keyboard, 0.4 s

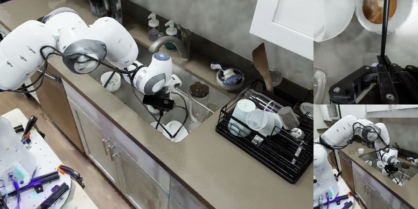R 13 988 906, 0 100 2, -96 -1 28, 6. Camera 887, -1 72 70, 100 1 0

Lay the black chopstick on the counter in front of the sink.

> d4 r48 w12 x6
